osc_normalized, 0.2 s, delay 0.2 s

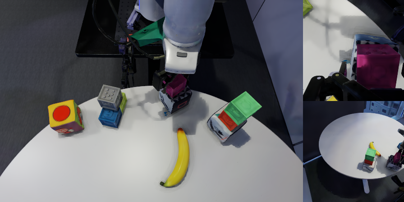R 356 45 109, 0 0 -100, -62 78 0, 88. Camera 673 -19 615, -45 -1 -89, -2 100 0

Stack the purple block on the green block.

[0.000, 0.000, 0.000, 0.000, 0.000, 0.000, -1.00]
